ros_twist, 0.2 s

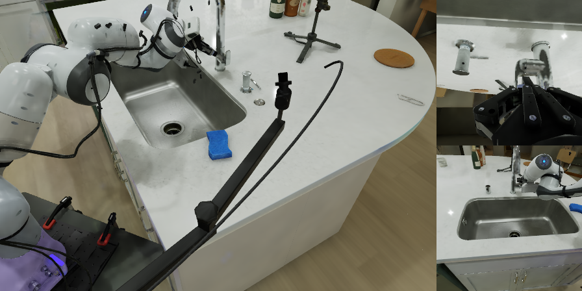R 895 -206 930, 61 -47 -63, 61 80 -1, 0. Camera -184 -617 1522, 67 24 -70, 34 -94 0

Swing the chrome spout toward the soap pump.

twist: {linear: {x: -0.074, y: 0.075, z: 0.003}, angular: {x: 0.00, y: 0.00, z: 0.00}}
gripper: {position: 0.000}
